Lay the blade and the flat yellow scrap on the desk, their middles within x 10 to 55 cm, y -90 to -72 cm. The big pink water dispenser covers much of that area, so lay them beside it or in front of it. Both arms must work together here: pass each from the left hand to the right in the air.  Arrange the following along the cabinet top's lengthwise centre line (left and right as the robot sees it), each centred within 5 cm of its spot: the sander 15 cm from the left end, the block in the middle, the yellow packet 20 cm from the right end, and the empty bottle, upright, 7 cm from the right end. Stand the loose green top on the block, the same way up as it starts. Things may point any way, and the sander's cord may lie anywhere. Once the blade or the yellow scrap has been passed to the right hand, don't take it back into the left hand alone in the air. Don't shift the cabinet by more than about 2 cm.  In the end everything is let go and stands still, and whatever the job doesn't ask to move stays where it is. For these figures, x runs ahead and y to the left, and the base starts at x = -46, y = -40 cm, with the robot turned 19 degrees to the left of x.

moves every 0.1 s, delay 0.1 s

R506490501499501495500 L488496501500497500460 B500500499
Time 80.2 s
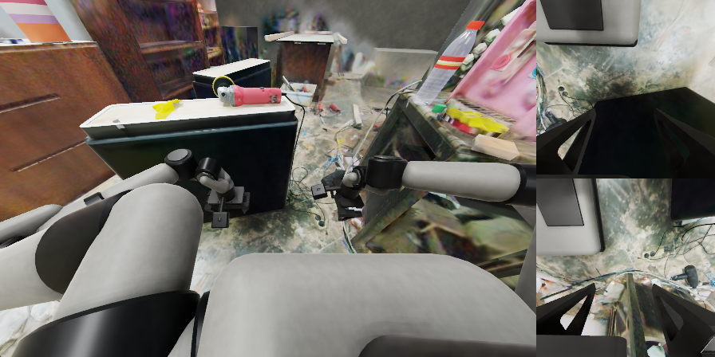C546 R562614324503600504502496600089e615527268 L469617321500600499400500498089e410558261

R512478503499502491500 L478491501500495500460
R519461508500504485500 L457485501499490500468
R525452510500505480500 L444482500498486500489e500380497
R526448511500505479500e476455507 L433480499498484502500e515376499
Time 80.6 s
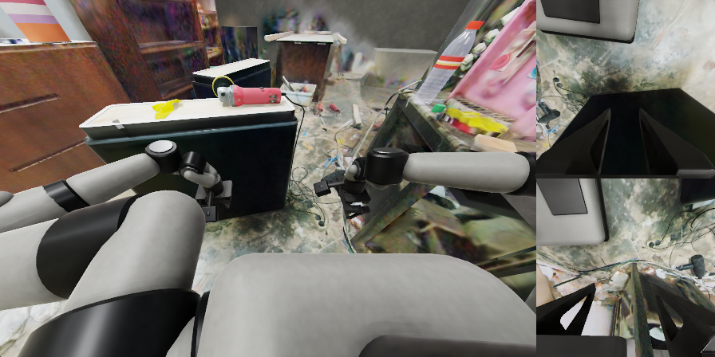C546 R568605322518598497506502600089e612521269 L458612323502600501401502488043e408542258

R525446513500504479500e471451504 L425475502499483503500e522404495
R525443513500505479500 L421466512502483505500
R523443512501504479500 L436471508501484501500
R519454510501503482500 L438477502499484500500
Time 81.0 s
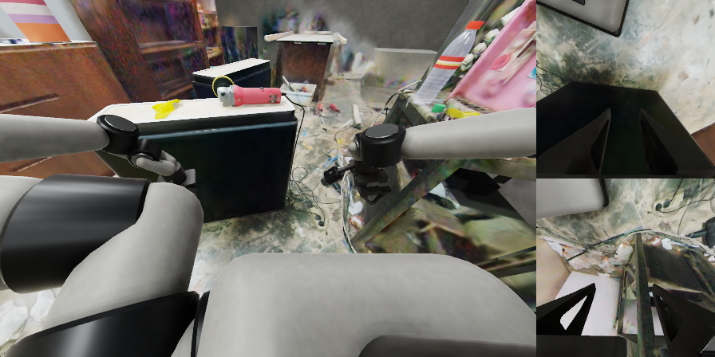C546 R579587324545589490514504599089e602504271 L430603326499600501407499464042e413510256

R515463509501502486500e472469496 L439476503499484499500
R507479507501501493500e479479497 L440476505500484499500
R501489506502499497500 L440477504500484499500
R499495506 L455483502500488499500
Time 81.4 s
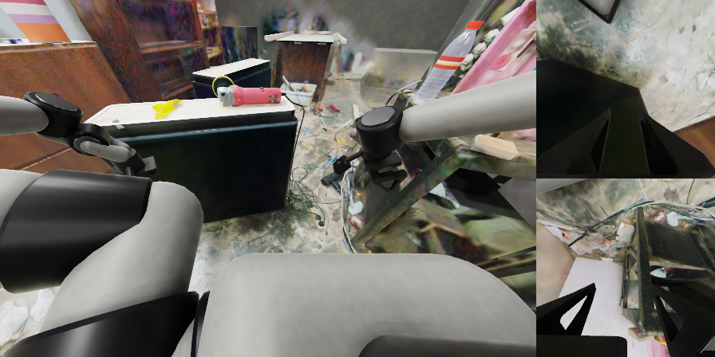C546 R584576325558581487519502598089e594494269 L404593328498600501418499443042e415506256

R500498503 L467490499499492499500
R501499503e494494499 L488497498498497499500
R501499503e494494499 L497500498
R500497503 L502501497
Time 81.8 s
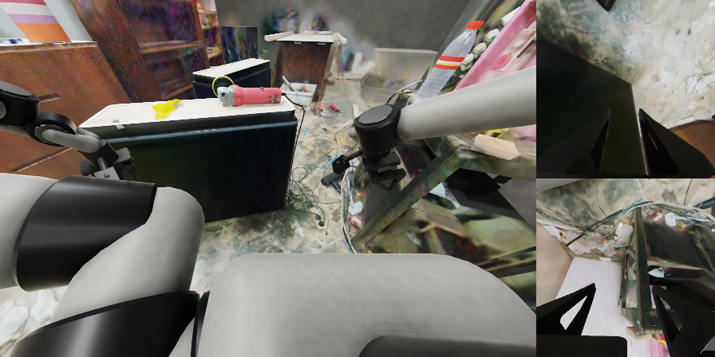C546 R584576325558581488518502598089e592493269 L392589329498600501424499435042e414507258

R500497503 L503501498
L503501498
L503501498
L502500498
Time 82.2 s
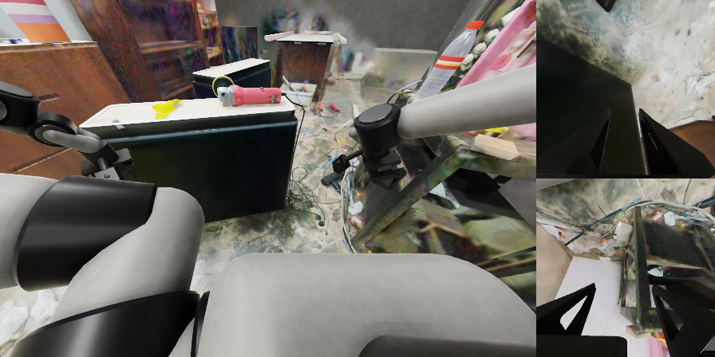C546 R584575326558580489517501598089e592493269 L392589329498600501424499435042e414508258

L502500498
hold
hold
hold
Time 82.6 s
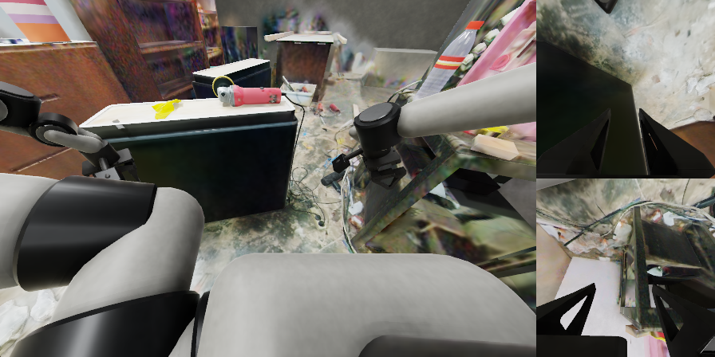C546 R584575326558580489517501598089e592492269 L392589328499600501424499435042e414507258

R500493500e500493500 L500492500e500494500
R500486500e500486500 L500486500e500487500
R500482500e501481502 L498482500e499481500
R501480499e502478503 L498479501e498478500
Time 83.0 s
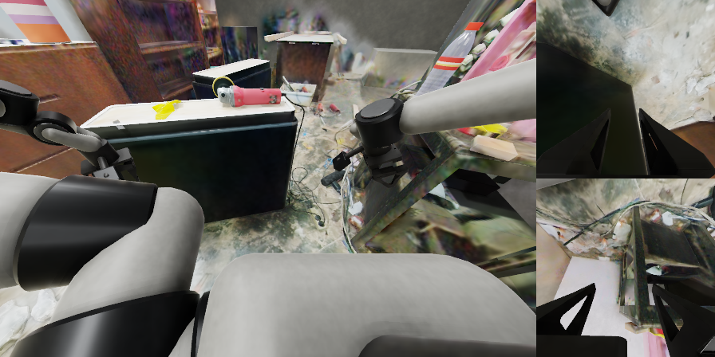C546 R583575326558581489518500598089e590494268 L392590330499600500423499436042e413509260

R500479499e501477502 L499477501e499477500
R500478500e501477503 L499479501e498478500
R501478499e502476503 L499478501e498477500
R500479498e502476503 L499478501e498477500
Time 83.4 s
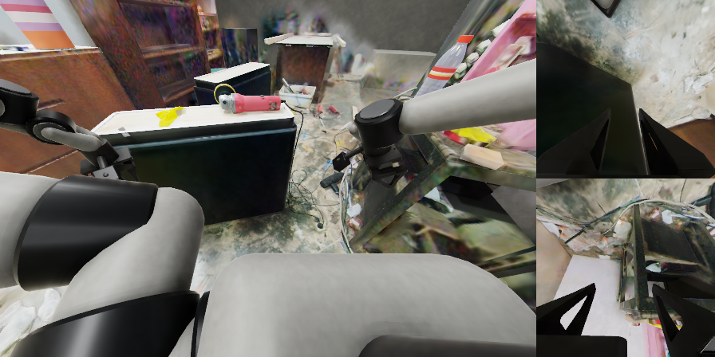C546 R586578325558581489517501598089e594496267 L396593328499600500423499436042e417511258

R501479500e502477503 L499480501e498478500
R501479499e502475504 L499478501e497476500
R500478498e502476503 L500478501e498477500
R500477499e501476501 L499478501e498478500
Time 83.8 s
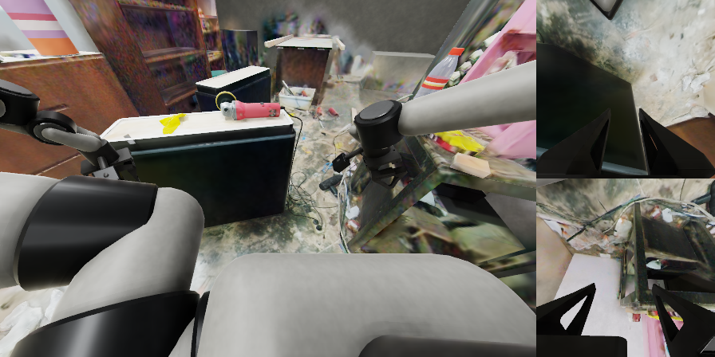C546 R582576322558581488518502598089e589493264 L391590326499600500423499437042e412508256

R501478500e501477502 L499479501e498478500
R500478499e502476503 L499478501e498477500
R500479499e501477502 L500477502e498477500
R501479500e502477503 L498479501e498478500
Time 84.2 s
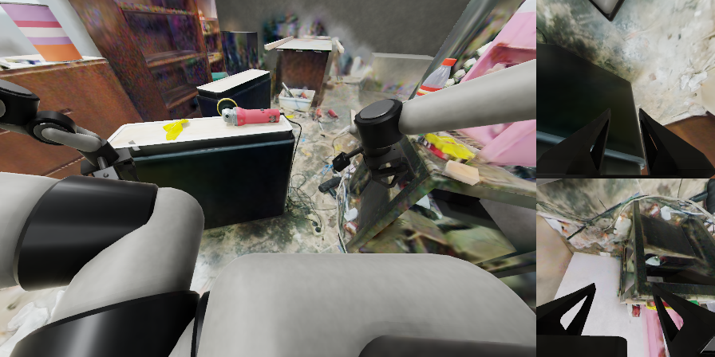C546 R587576328558581489517501599089e595494271 L396590331499600500423499436042e418508261

R501479499e502476504 L499478501e498476500
R500478498e502476503 L499478501e498477500
R501479499e502476503 L499479501e497478500
R501479499e502475504 L500478502e497477500
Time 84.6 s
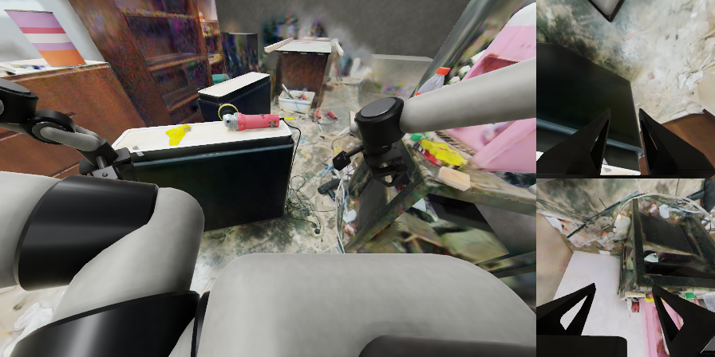C546 R585574326558581490517500599089e592493267 L394589328498600499423498436042e416507258

R500479498e502476503 L500477502e498477500
R500478499e501477502 L499478501e499477500
R500478499e501477502 L498479501e498478500
R500478499e502476503 L499478501e498477500
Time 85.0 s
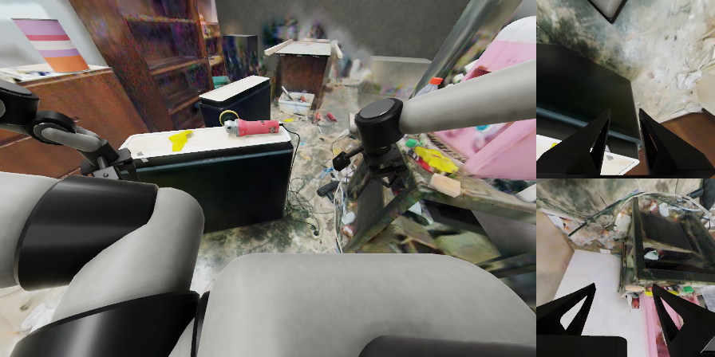C546 R582572322558581489517501599089e589490264 L391586324499600500424499436042e413505254

R500478499e502477502 L499477501e498477500
R500479499e502477503 L498479502e498478500
R501479498e502475503 L499478502e497476500
R501478499e502476503 L500477502e498477500
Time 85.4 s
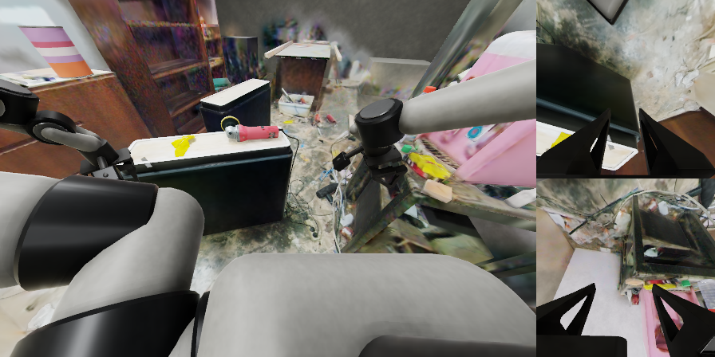C546 R585574327558581489517501599089e593492269 L394588329499600500424499436042e416506259

R501478499e501477501 L500478501e499478500
R500479499e501477502 L498480501e498478500
R500478499e502476503 L498478501e498477500
R500478499e501477502 L499477501e499477500
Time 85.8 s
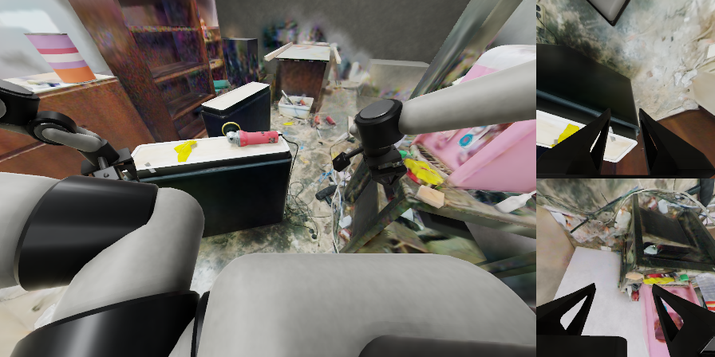C545 R583573328558581489517501599089e590491270 L392588329499600500424499435042e414506259

R500479499e502477503 L499479501e498478499
R500479499e502476503 L500478501e498477499
R501479498e502476502 L500477502e498477500
R500479499e502476503 L499480501e498478500
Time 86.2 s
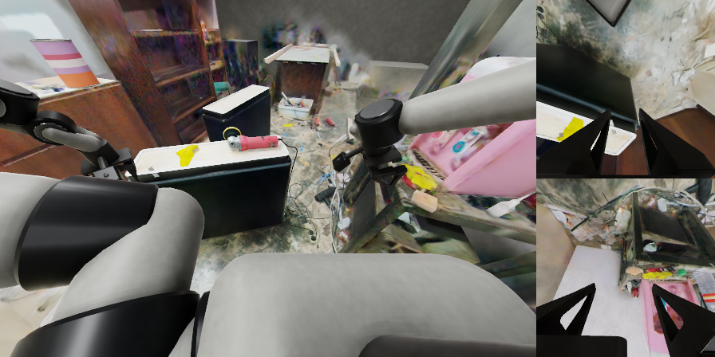C546 R584574329558581490516500599089e592492271 L393588329499600500424499435042e415507259

R500479498e502475504 L499478501e497476500
R500478498e502476503 L499477501e498476500
R501478499e501477501 L499478501e499477500
R501479500e501477502 L498479501e498478500
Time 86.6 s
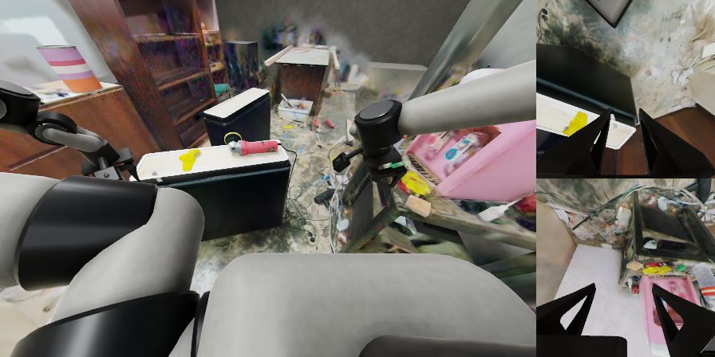C546 R579576324558581490516501599089e587494266 L388590324499600500424499435042e410509255

R500484499e502482503 L499483501e498482500
R500491499e502489502 L500489502e498490500
R500497499e501495501 L499497501e498497500
Re501498501 Le498499500
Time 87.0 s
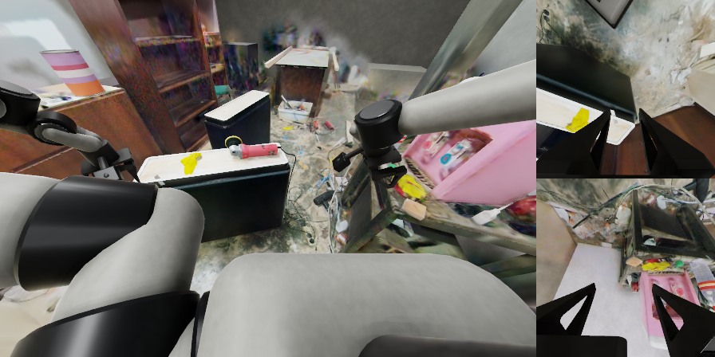C546 R585575326558581489518501598089e592493268 L395589329499600500423499436042e416508259

Re501498502 Le498499500
Re501498501 Le499499500
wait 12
B505500501
B510500503
B515500504
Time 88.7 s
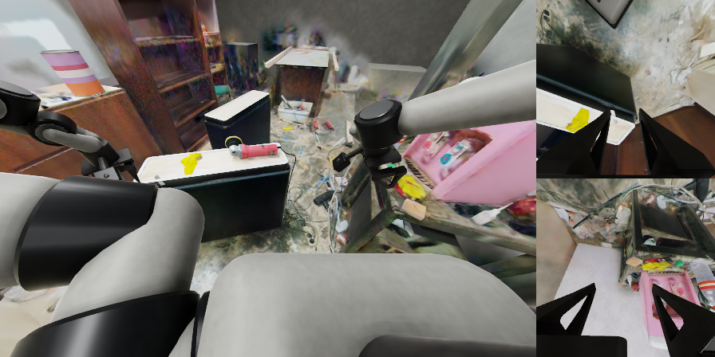C546 R585575326558581489518501598089e592493268 L395590329499600500423499436042e415508259

B518500504
B519500504
B519499504
B519499504
